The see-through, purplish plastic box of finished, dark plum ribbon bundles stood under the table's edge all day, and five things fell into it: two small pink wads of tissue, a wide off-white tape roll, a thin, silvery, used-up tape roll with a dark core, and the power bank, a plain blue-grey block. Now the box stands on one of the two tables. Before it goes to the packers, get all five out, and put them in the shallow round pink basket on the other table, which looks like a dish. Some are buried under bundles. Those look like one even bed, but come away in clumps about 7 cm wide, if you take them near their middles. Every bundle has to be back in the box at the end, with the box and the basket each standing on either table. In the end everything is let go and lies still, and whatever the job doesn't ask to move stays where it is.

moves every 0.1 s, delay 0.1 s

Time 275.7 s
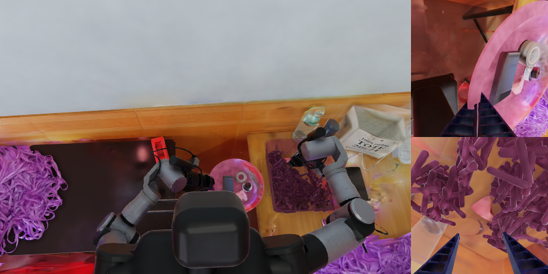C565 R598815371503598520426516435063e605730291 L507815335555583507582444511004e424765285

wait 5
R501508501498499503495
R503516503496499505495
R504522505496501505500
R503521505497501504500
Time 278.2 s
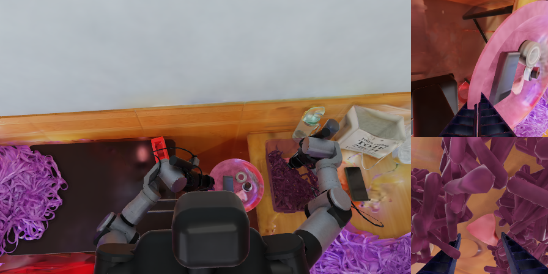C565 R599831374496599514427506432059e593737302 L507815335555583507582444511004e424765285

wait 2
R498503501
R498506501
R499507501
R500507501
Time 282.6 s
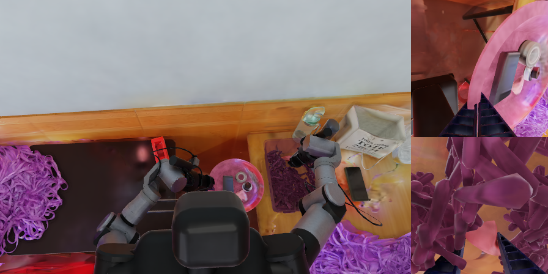C565 R600832375495599514426506433047e590736304 L507815335555583507582444511004e424765285

R500465495
R498462495
R498460495
R497459495
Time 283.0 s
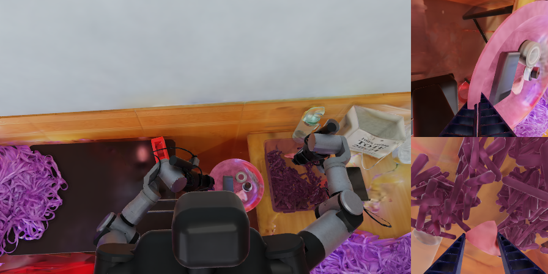C565 R600818373496599514426506433047e599732298 L507815335555583507582444511004e424765285

R498476497
R498492500
R499501499
hold
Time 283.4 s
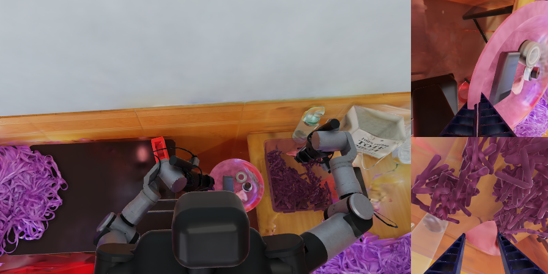C565 R600810372495599514427506432047e604727295 L507815335555583507582444511004e424765285

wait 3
R496489497
R492478495500499501490
R483476491500498502490
R475482486500497502490
R474487484500497502490
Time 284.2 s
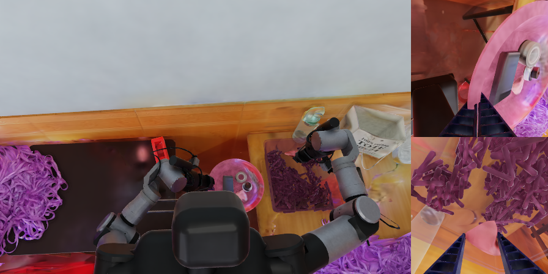C565 R595803369493599514427505431046e607724292 L507815335555583507582444511004e424765285

R473493484500497502490
R470498483500497502490
R467500483501497502490
R479499489
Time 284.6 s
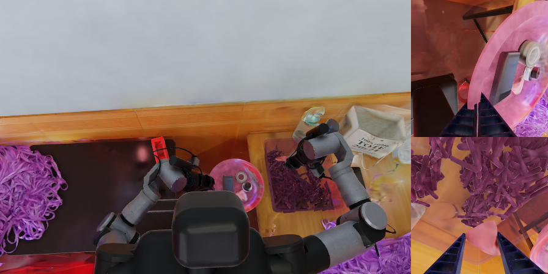C565 R583801362490599513430502429046e610723287 L507815335555583507582444511004e424765285

R479499489501498501490
R474499487500498502490
R467499483500497503490
R479499489
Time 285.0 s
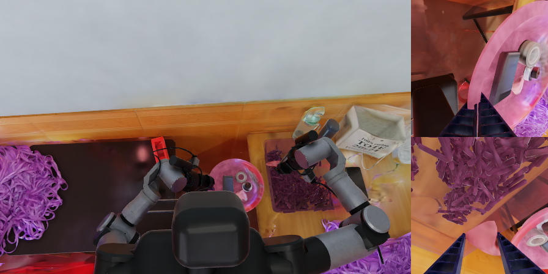C565 R573801356486598513432500427046e611723284 L507815335555583507582444511004e424765285

R479499489501498501490
R474499487501498501490
R467500482500497502490
R478501487500497502490
